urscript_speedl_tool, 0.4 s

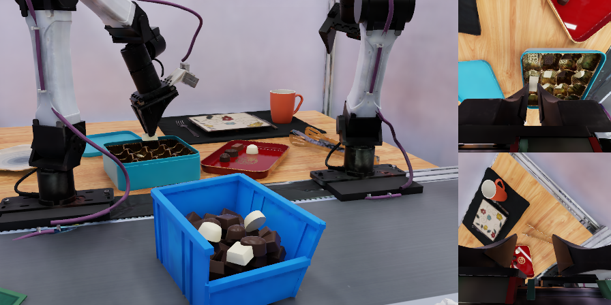R 303 96 1242, 21 74 64, 83 21 -52, 84. L -183 266 1089, 33 93 15, 44 -1 -90, 19. Camera 354, 0 29 96, 100 0 0

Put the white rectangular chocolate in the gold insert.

speedl(in_tool([0.000, 0.000, 0.000, 0.00, 0.00, 0.00]), a=5) # right
rq_move(0) # right
speedl(in_tool([-0.013, -0.006, 0.038, 0.00, 0.00, 0.00]), a=5) # left
rq_move(218) # left
